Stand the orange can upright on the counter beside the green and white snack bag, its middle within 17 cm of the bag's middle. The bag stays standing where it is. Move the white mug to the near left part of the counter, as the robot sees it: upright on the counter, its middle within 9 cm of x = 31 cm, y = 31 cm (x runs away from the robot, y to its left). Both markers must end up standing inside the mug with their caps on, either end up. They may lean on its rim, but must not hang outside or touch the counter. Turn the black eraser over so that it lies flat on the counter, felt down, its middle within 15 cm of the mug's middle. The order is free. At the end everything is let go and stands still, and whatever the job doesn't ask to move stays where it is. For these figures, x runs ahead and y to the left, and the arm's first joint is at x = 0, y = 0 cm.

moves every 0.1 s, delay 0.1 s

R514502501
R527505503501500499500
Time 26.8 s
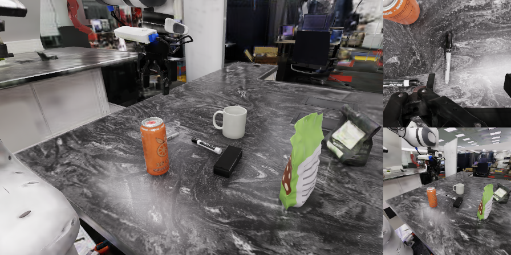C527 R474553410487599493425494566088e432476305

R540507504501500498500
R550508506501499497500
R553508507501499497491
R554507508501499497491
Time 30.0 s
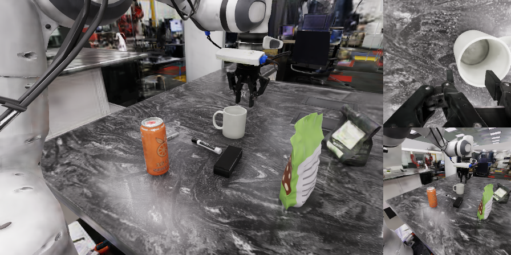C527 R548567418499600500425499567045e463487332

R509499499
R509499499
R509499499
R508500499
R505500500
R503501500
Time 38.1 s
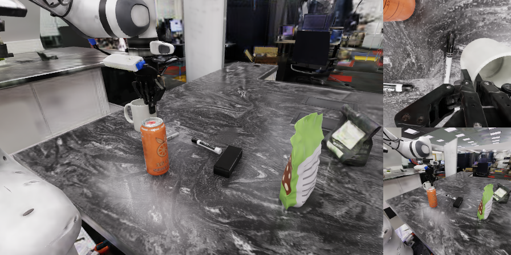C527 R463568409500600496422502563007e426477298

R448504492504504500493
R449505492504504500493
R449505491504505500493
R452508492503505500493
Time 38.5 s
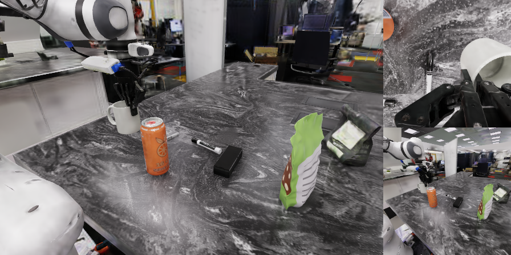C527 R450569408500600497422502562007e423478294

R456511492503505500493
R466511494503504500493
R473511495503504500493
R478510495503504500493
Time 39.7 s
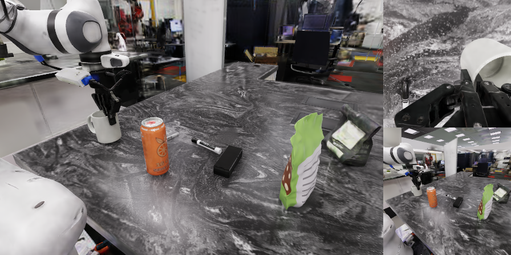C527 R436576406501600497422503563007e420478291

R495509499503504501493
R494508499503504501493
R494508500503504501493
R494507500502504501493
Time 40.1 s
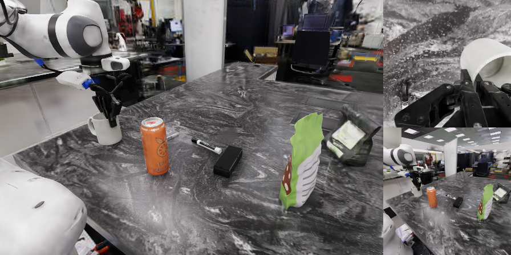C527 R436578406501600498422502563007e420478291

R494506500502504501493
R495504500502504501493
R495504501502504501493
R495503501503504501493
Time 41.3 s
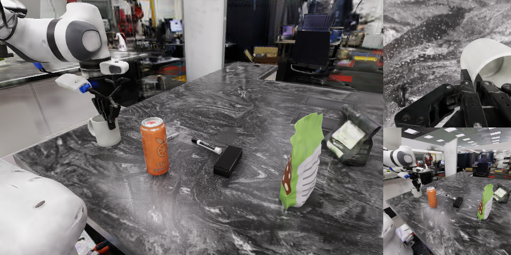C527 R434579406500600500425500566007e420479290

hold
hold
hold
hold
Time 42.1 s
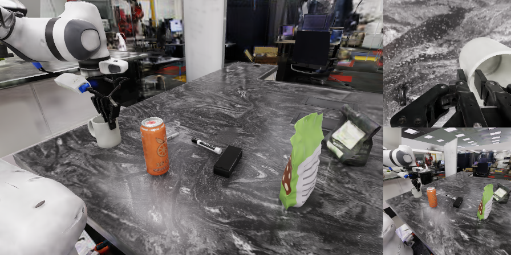C527 R434579406500600501425500566031e420479289

R500503499499500500511
R500503499
R500503499
R500503499
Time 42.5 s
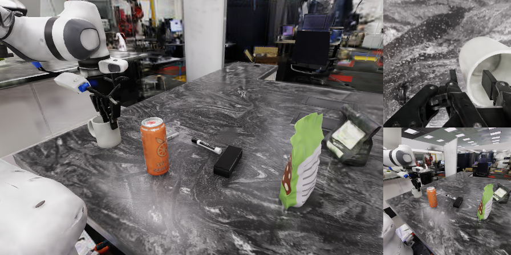C527 R434579406500600500425500566038e420479289

R500503499
R500503499
R500502500
hold
hold
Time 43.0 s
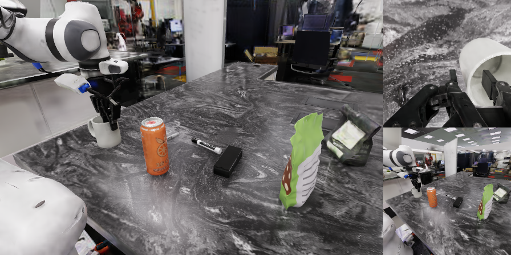C527 R434580406500600500425500566037e420479290

R501486500
R501471500
R505459501499500501500
R511451501498500502500
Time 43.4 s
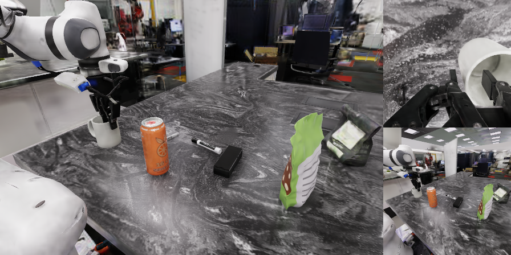C527 R434576406500600499424500565037e420479290

R522452503495501504500
R531457504493501505500
R541471507491501507500
R548483511489500509500
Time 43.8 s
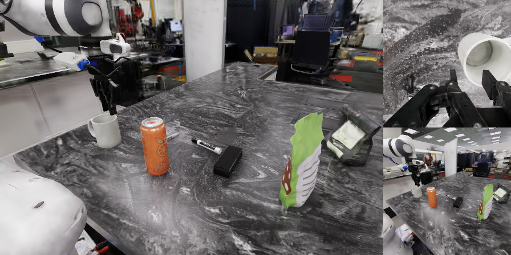C527 R440563407494600495427499569037e423478293

R551497513487500510500
R552506515486500511500
R551514516487499511500
R549517516487499511500
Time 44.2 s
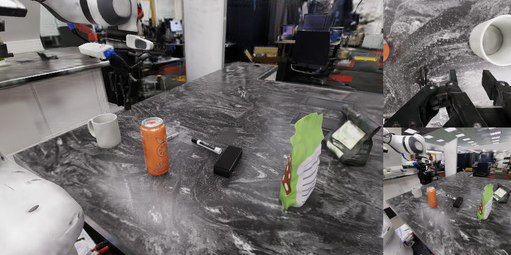C527 R452565409483597485429499571037e430477305

R548519514488499510500
R547518513488499510500
R547518512489499510500
R547518512489499510500
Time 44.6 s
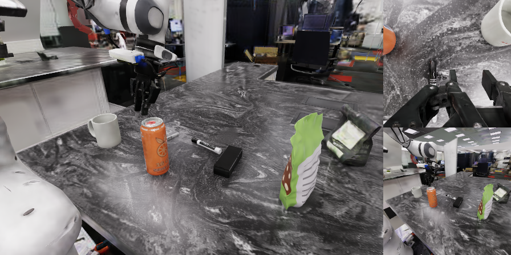C527 R462571412474594476431499572037e439478318

R547518512490499510500
R544517511491499509500
R537513509492498507500
R532511508493498506500
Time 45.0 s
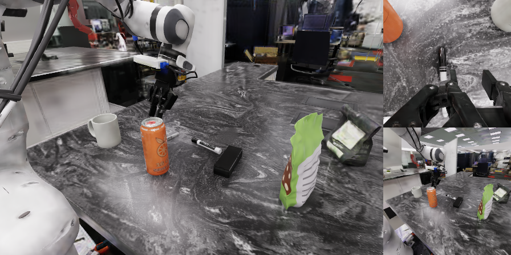C527 R472577415465589469433499574037e448482329

R528508506494497505500
R526506504495497504500
R524505503496498504500
R522504501497498503500
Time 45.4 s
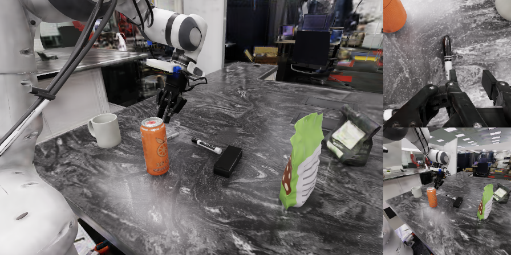C527 R477580417461585465433500574037e454487337

R521503500497498503500
R517501499498497502500
R517501499498497502500
R517502499498497502500
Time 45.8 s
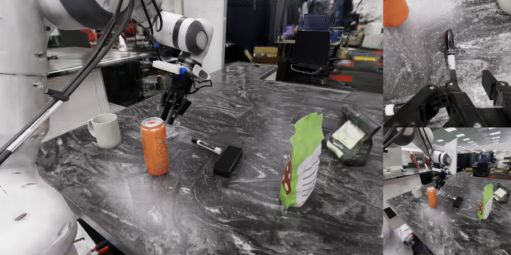C527 R480581418459584464433499575037e457489340

R517503498497498502500
R516502498498498502500
R514501497498498501500
R512499497
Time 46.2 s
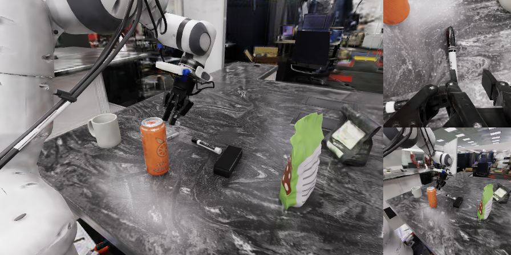C527 R481582419458583463434500575037e458490341

R511498496499497500500
R510498496
R510498496
R509499496
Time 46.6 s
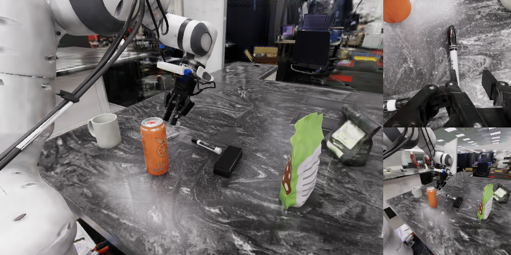C527 R483582418458583462433500574037e459491342

R507500498
R504501499
hold
hold
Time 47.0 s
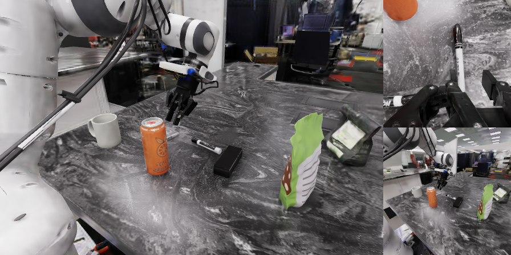C527 R484582418458582461432500573037e459491342

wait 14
R499510499500498500500
R500519498500496500500
R500524498500496500500
R500528499501497500500
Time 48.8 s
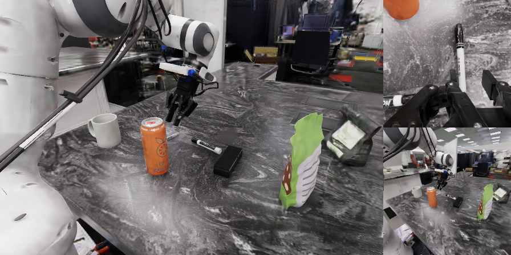C527 R484584417459582459430500571037e460491343

R501528502
R502526502502498499500
R502523503
R502520503
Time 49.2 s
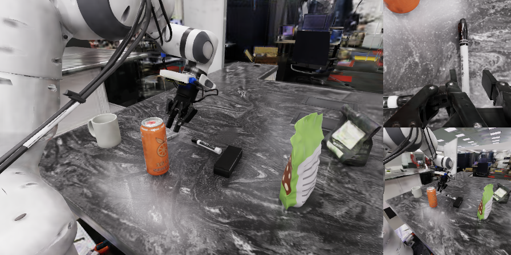C527 R484590416460581459429500570037e460492344

R501518503
R501515503
R501516503
R501517503
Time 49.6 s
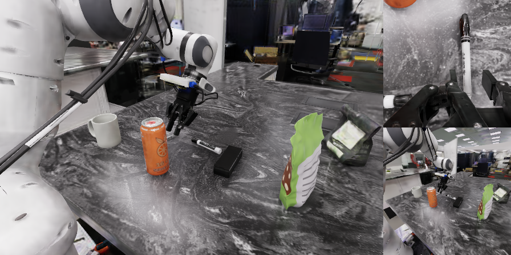C527 R484592416460582458429500570037e461493344

R501515503
R501513503
R502510503
R502509503
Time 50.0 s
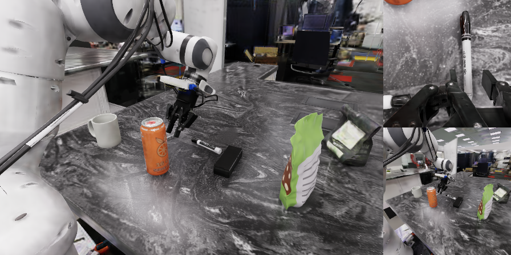C527 R484594416460582459429500570037e461493345

R501507502
R500505501500499500462
R500503501500499500462
R500501501500500500465
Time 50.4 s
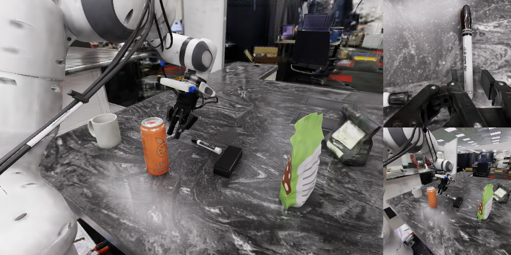C527 R484596417461582459428500569024e461493345

R500500501500500500475
R500499500500500500485
R500499500500500500489
R500499500500500500489
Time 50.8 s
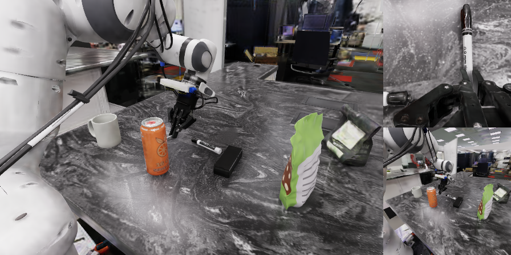C527 R484596417461582459428500569010e460493345

R500499500500500500489
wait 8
R495488499502495498490
R490476499504491496490
R483469497508484494490
R477465495510480492490
R473467490512477491490
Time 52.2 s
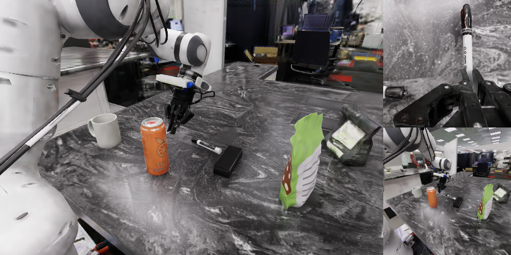C527 R481590419469586460420499560010e456490341

R472471487513476491490
R472475485514476492490
R474477484514476493490
R475478484514476494490
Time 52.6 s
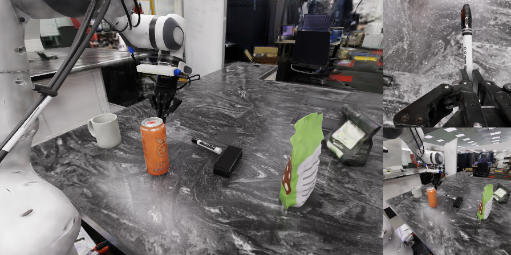C527 R472581419485593466408499538010e447483331

R476478484515476495490
R476478485515476496490
R476478485516476497490
R475477486516476498490
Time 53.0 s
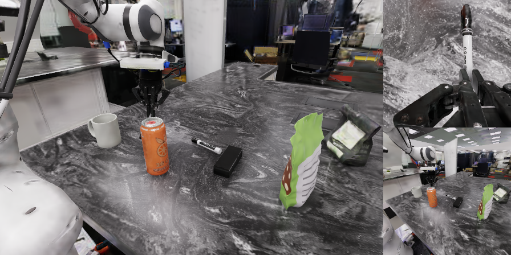C527 R465574417496597477401499514010e438478319

R474477487516477499490
R472477488516477501490
R470477489516477503490
R470478490517477504490
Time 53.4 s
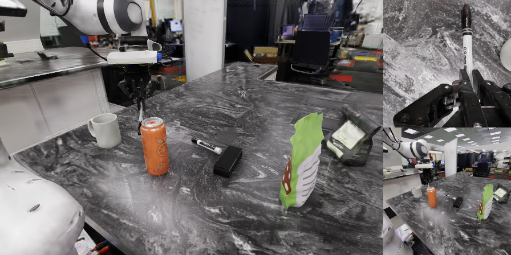C527 R458566416502600491401501489010e430477305

R470478490517477505490
R471477490516477506490
R471477490516477507490
R471476492516476509490
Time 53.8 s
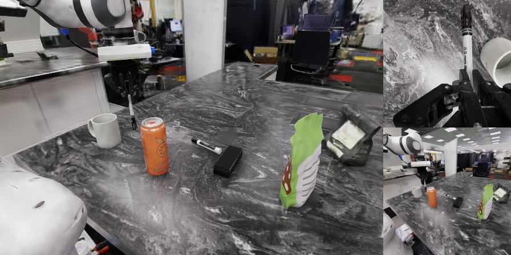C527 R449559414499600505406501465010e426477293

R471477493516476510490
R471476493515476511490
R471476494515476511490
R471476494514476512490
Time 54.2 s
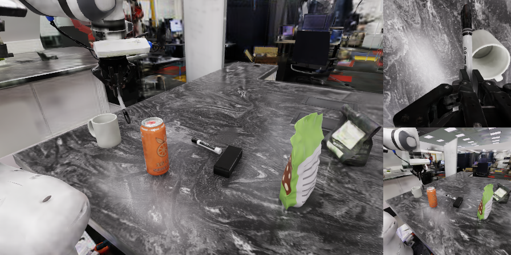C527 R441552413489598517418500442010e426479284

R470476495514476513490
R469476495513477514490
R469475494511476514490
R474480494508481512490
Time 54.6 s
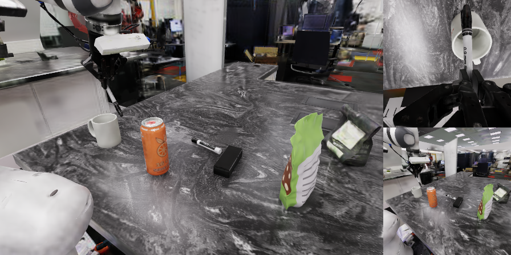C527 R433545412474593525434502425010e428480278

R480484494505486510490
R487489496503492508490
R491492497501495506490
R493494497501497505490
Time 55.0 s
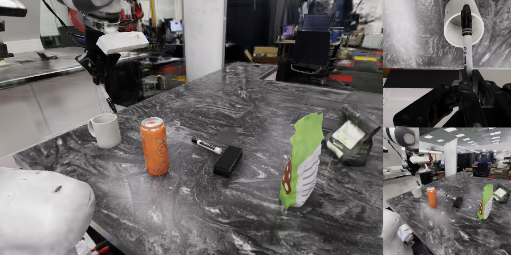C527 R430543412467591525443502418010e431481276

R494494497500498505490
R494494498500499505490
R494494498500499505490
R496495498500499504490
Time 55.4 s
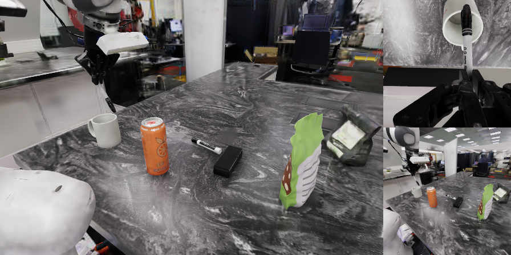C527 R429542411465590525444501417010e431481276

R498495499
R499497500
R499498500
hold
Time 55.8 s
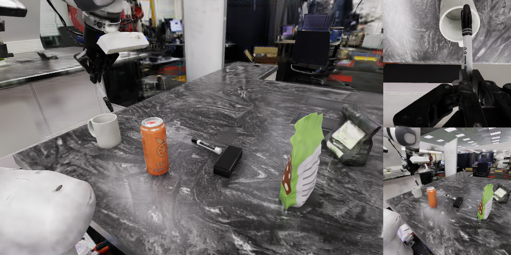C527 R428541411463589525444500417010e431481276

hold
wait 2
R493500506504500506490
R486498511508500512490
R481502516511500516490
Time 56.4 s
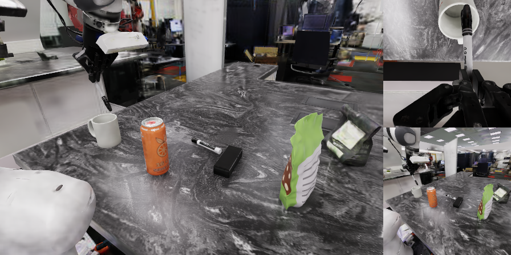C527 R426539412458587526445499417010e432481276

R482509518513501518490
R487524514512502515490
R492536510510502512490
R500544504507502506490
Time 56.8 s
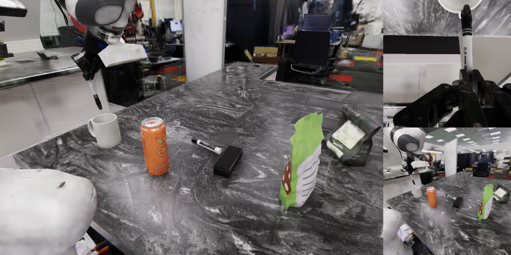C527 R420543416442573536446498416010e435481275

R504547500504502502490
R507546499503502500490
R508542499502502499490
R507534499
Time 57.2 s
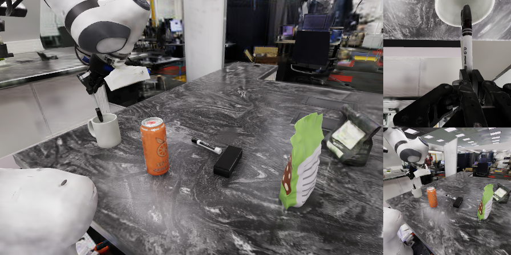C527 R421554415441571537446498416010e437481276

R507530500
R507525500
R506523501
R506521501
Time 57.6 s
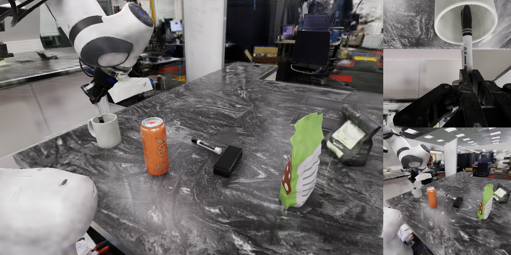C527 R422560415441571537446498416010e437480278

R506519501
R506518501
R505515501
R505515501
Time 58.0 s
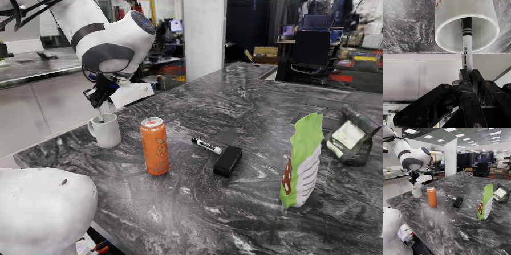C527 R423563414440571537446498416010e438480279

R505515501
R505514501
R505512501
R504510501
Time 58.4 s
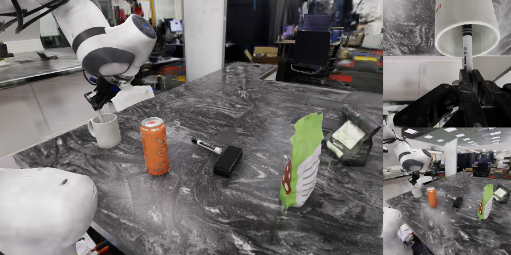C527 R423565414440571537446498416010e438480279

R504508502
R504508502
R503507501
R502505500
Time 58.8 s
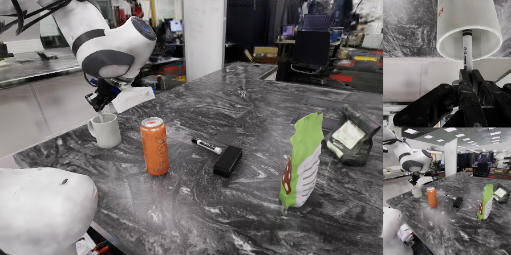C527 R424567415442572539444500417010e438480279

R501502500
hold
hold
hold
